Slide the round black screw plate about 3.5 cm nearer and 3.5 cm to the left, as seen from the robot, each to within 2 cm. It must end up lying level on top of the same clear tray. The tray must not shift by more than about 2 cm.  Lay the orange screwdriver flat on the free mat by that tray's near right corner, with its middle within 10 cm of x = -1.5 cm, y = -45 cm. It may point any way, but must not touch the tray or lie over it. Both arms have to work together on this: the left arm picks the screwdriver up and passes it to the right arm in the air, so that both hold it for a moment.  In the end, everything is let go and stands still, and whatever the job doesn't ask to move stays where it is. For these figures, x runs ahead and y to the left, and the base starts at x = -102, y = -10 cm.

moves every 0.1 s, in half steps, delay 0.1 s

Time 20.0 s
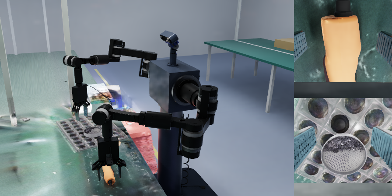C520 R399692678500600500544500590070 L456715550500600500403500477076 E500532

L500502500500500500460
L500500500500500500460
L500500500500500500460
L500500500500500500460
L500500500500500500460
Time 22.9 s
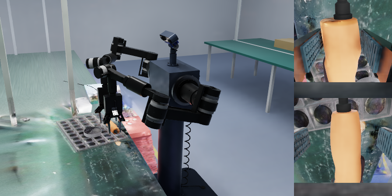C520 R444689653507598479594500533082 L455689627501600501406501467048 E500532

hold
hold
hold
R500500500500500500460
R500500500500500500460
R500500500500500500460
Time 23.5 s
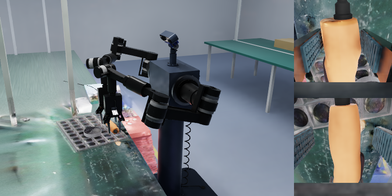C520 R444689653507598479594500533063 L454689627501600501406501466048 E500532

R500500500500500500460
R500500500500500500460
R500500500500500500461
R500500500500500500461
hold
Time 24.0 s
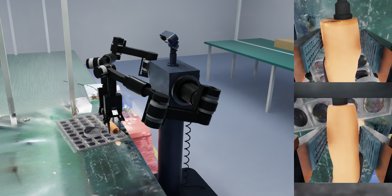C520 R444689653508598479594500533041 L454689627501600501406501466048 E500532

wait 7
L500502500500500500528
L500500500500500500528
L500500500500500500526
L500502500500498500509
hold
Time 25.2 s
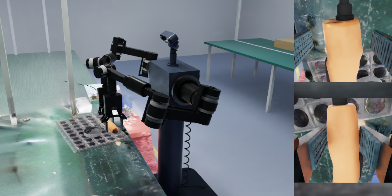C520 R444689653507598479594500533041 L454689627501600501406501466074 E500532

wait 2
R498502518 L508492484
R493502538 L517482470
R487504572 L525474454502500501505
R482506598 L530468440502500501505
R480508612500498500490 L531466437500500500506
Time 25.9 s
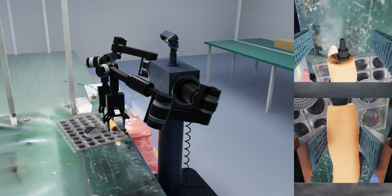C520 R441689667507598480594500534041 L460684619500600501406501466075 E500532

R476508621 L533466437499500502505
R475506623 L532466439499498502506
R475506623 L532466441500498500505
R476508621 L524472451500500500506
R476508621 L517480464500500500505
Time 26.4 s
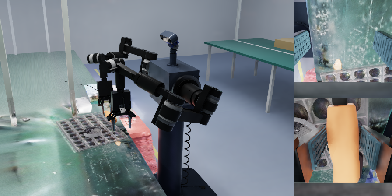C520 R436691696507598480593500535041 L467676604500600501406500466079 E500532

R475508623500502500490 L509490482
R477508624 L502498494
R477506624
R477506624500502500490
R477508624
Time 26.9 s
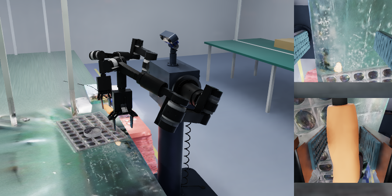C520 R430693729507598480593501537041 L469674601500600501406500466080 E500532

R478508622
R480510620501500498490
R480514620
R481526606
R485536590
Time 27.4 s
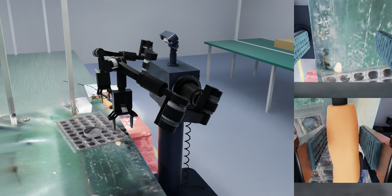C520 R424697765508598481593500538041 L469674601500600501406500466080 E500532

R490548564
R495556545
R498556525
R500554511
R501530503
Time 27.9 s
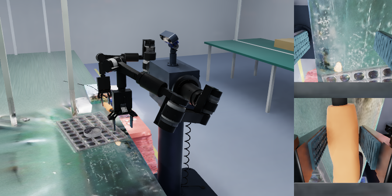C520 R423709776508598480593500537041 L469674601500600501406500466080 E500532

R502508501
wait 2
R500502500
R500504500
R502504501
R500504500
R500506500
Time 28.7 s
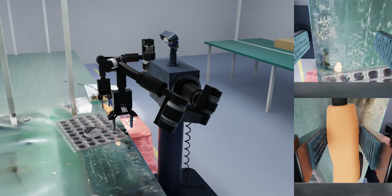C520 R423712776508598481593499536041 L469674601500600501406500466080 E500532

R500506500
R500504500
R500504500
R500506500
R500506500
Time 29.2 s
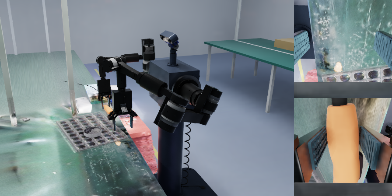C520 R423714776508598481593499536041 L469674601500600501406500466080 E500532

R500504500
R500504500
R500506500
R500506500
R500500500
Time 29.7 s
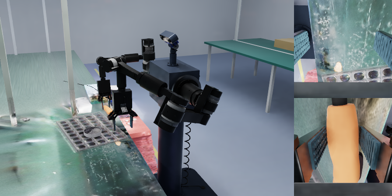C520 R423715776508598480593500536041 L469674601500600501406500466080 E500532

R500500500
hold
R499500502
hold
R500500500500500500524
R500500500500500500524
R500500500500500500523
R500500500500500500509
hold
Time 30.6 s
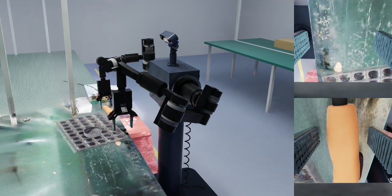C520 R423715776508598480593500536062 L469674601500600501406500466080 E500532

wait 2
R500480500
R500460500
R498438499
R498420499
R496416499
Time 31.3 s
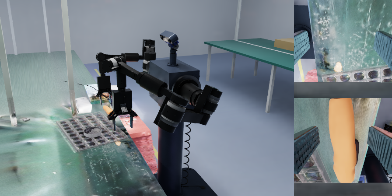C520 R424702775509598480593499536062 L469674601500600501406500466081 E500532

R498418499
R498434499
R498452499
R498474499
R498494499
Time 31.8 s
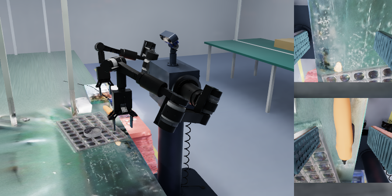C520 R423687775508598480593500537062 L469674601500600501406500466080 E500532

hold
hold
hold
hold
hold
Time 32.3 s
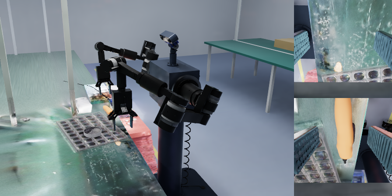C520 R423687775508598480593500537062 L469674601500600501406500466080 E500532

hold
hold
hold
hold
hold
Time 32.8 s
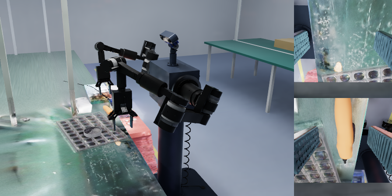C520 R423687775508598480593500537062 L469674601500600501406500466081 E500532

hold
hold
hold
hold
hold
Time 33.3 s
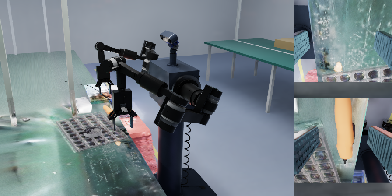C520 R423687775508598480593500537062 L469674601500600501406500466081 E500532

done
